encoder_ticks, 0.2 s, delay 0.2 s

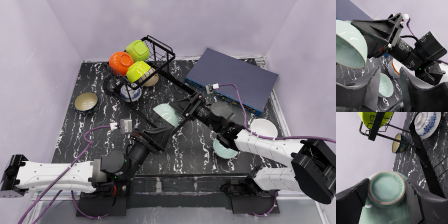R joints 43 75 33 38 -2 67, 275 9 229, 70 71 -7, 24 -33 -91, 54. L joints -85 42 23 30 -52 -38, 143 43 284, 84 -53 12, -44 -54 71, 30. Camera -126 25 850, 51 2 -86, 0 -100 -2
2536,2901,2420,2480,2022,2810,54,1081,2528,2307,2392,1458,1621,30

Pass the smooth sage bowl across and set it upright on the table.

2545,2849,2397,2502,2028,2846,37,1071,2540,2286,2422,1430,1619,30
